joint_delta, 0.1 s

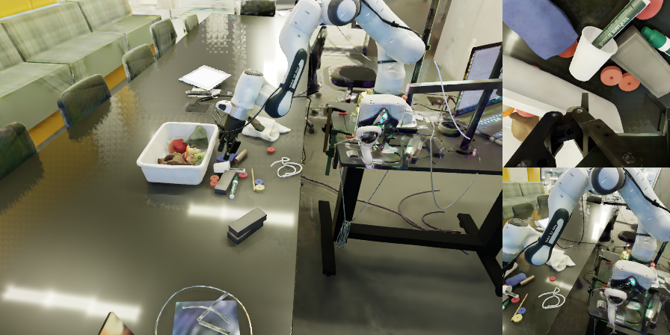R joints 16 51 9 -99 -25 172 11, 659 343 109, 34 20 -92, -56 83 -2, 62. Camera 386 1437 833, 12 -81 -58, -99 -14 0

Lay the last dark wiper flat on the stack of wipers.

R418544606515434527319501
